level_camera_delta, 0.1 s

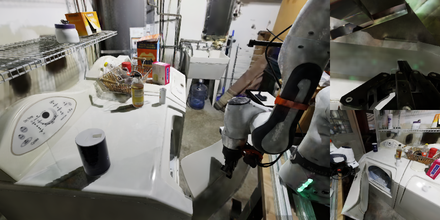R 305 574 438, 13 99 -10, -70 2 -71, 0. Camera 468, 3 52 86, 100 -5 0

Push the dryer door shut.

R492501510500496501501
